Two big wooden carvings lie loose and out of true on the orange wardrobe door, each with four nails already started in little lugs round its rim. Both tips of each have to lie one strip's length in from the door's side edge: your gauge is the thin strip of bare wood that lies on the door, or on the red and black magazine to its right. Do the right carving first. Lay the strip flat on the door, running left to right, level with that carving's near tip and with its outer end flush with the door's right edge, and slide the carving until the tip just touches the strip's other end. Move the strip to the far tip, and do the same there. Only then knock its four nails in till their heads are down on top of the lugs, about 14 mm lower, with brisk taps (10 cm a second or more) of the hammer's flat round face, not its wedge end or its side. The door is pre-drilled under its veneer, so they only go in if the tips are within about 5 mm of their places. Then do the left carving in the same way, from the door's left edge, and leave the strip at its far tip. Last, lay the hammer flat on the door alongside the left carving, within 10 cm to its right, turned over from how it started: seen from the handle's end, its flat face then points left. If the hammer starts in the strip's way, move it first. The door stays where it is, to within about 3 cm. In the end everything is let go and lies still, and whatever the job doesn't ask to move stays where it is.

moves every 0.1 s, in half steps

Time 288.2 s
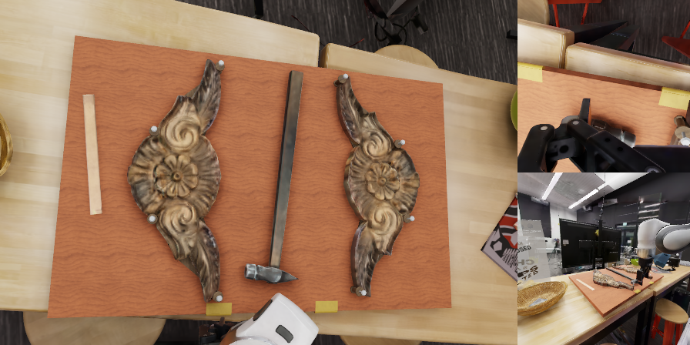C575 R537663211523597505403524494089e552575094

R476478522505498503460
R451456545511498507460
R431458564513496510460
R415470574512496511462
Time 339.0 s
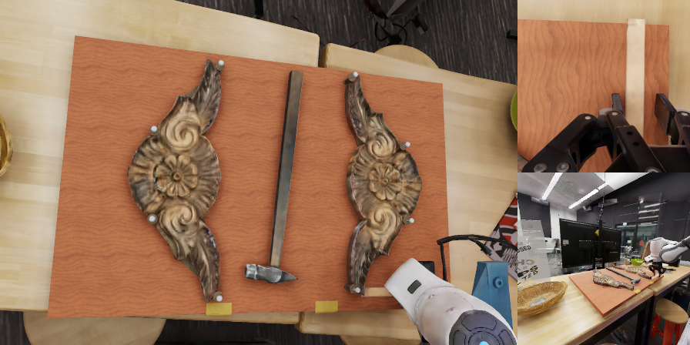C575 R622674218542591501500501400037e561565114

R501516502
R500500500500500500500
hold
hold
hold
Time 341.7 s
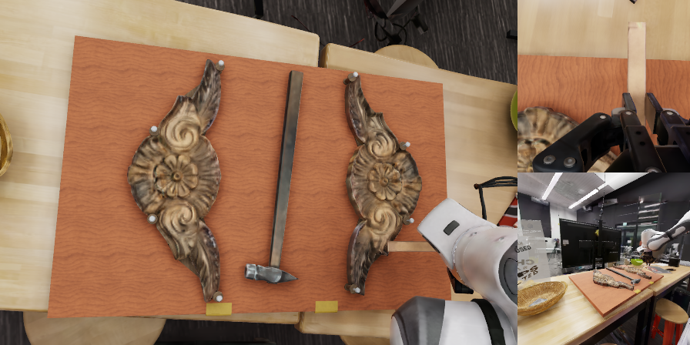C575 R626654242546589503500503400017e563562130

R479486594493504503490
R476486604495504504490
R478486590494502502490
R476488594494502502490
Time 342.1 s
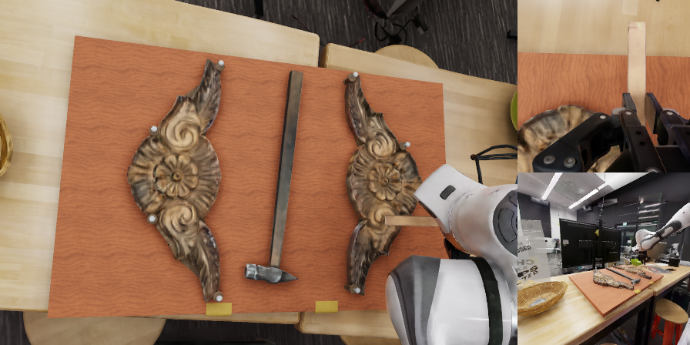C575 R625654253546589502499503400017e562561142

R475490600495502504490
R471488611495502504490
R473490594495500504490
R471490598495500504490
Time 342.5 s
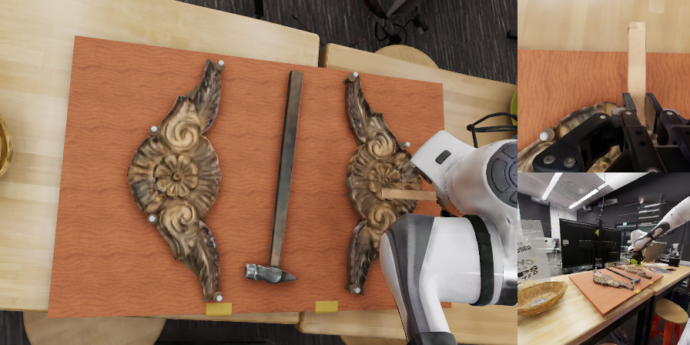C575 R624654265545589502499503400017e560562154

R468492600494500505490
R466490610494502505490
R467490593494502505490
R466492597493502503490
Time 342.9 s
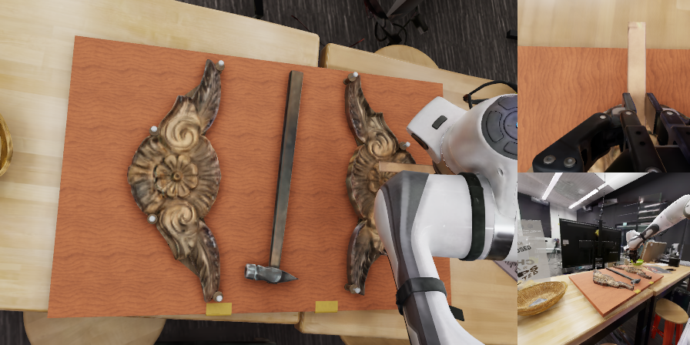C575 R623654276545589502499503400017e559564164

R462492600493500503490
R460492610494500505490
R462492593494500505490
R461494595494502505490
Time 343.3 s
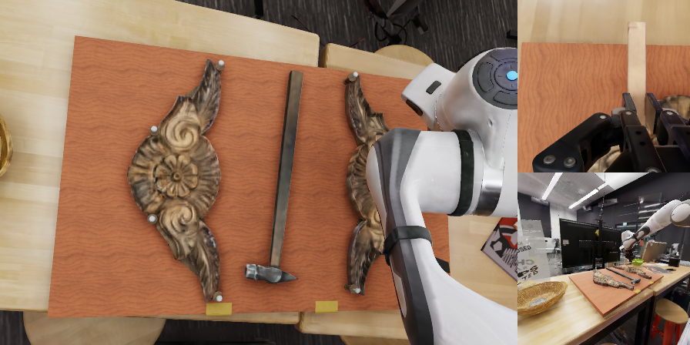C575 R621654289545589502499502400017e557569176

R461494598494502505490
R459494608495500507490
R461496591495500507490
R461498595495500507490
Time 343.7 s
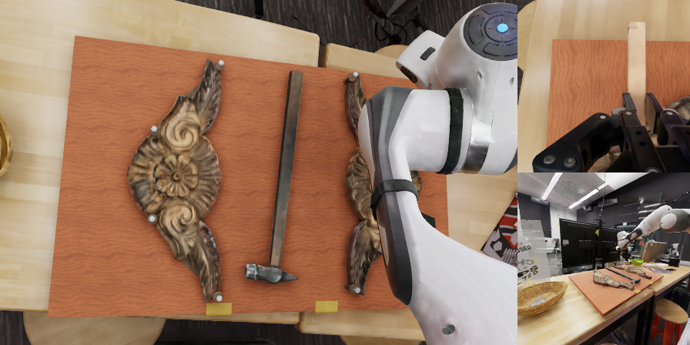C575 R620653299546589501498502400017e556574185

R460498597493500508490
R460498600495500509490
R459498595495500509490
R460500571496500508490
